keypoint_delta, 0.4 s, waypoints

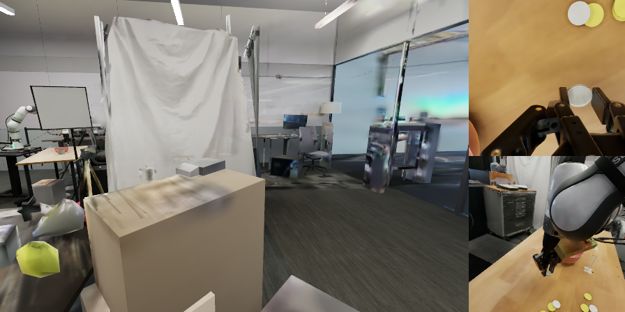R -2560 531 3447, 2 100 2, 14 -2 99, 27. Camera 615, 0 20 98, 100 0 0

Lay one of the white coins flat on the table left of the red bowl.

R614546570499499523495501469
